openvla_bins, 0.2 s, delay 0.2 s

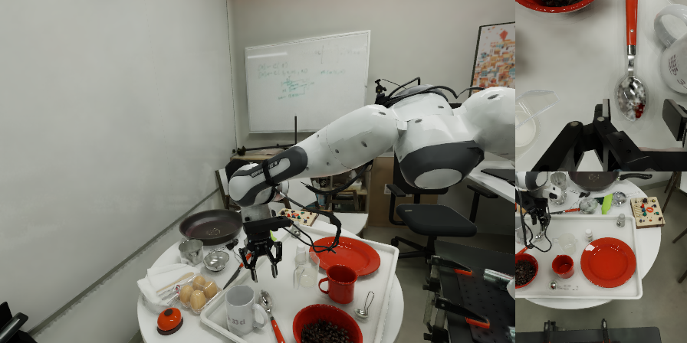R 22 320 756, 16 98 -14, -96 12 -26, 56. Camera 595, -5 -97 -26

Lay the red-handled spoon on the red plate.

128 128 128 128 128 128 160
